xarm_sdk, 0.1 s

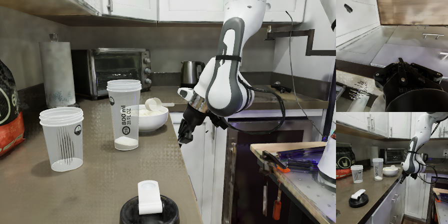R 440 -250 -68, 39 -22 -90, 1 97 -23, 0. Camera 525 563 270, -6 -97 -25, -100 6 0
arm.set_servo_cartesian([440.0, -250.4, -67.5, -165.4, 22.1, -174.9])
arm.set_gripper_position(4)

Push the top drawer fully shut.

arm.set_servo_cartesian([463.6, -250.5, -71.7, -164.7, 24.6, -175.0])
arm.set_gripper_position(2)
